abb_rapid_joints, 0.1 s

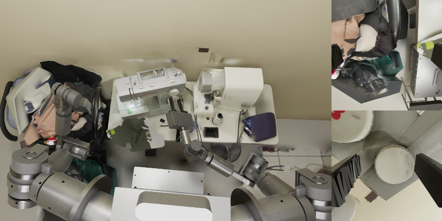R joints 121 -89 -143 -73 -57 49 -61, 521 3 220, 95 31 -5, -20 71 68, 58. L joints 57 74 -86 -107 -15 140 -20, 414 518 206, 1 -2 -100, -5 -100 2, 96. Camera 3 23 1458, 34 2 -94, 8 -100 1
T_ROB_R: MoveAbsJ [121.2,-89.3,-143.0,-73.0,-56.7,49.2,-61.4], vmax, fine, tool0;
T_ROB_R: g_MoveTo 57.8;
T_ROB_L: MoveAbsJ [57.0,73.8,-86.2,-107.2,-15.1,140.1,-20.3], vmax, fine, tool0;
T_ROB_L: g_MoveTo 95.8;

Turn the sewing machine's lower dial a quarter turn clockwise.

T_ROB_R: MoveAbsJ [121.1,-89.6,-141.9,-72.9,-52.8,49.4,-66.5], vmax, fine, tool0;
T_ROB_R: g_MoveTo 54.8;
